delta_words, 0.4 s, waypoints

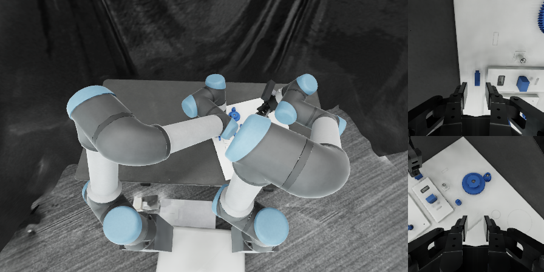R 241 924 601, -40 90 19, 42 0 91, 25. L 53 985 520, 8 96 -28, 96 0 27, 27. Camera 1046, -2 89 46, 100 2 0

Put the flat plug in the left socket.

R right 0 tipaway 0 close 1 L right 2 down 1 near 5 tipaway 13 tipleft 4 open 1
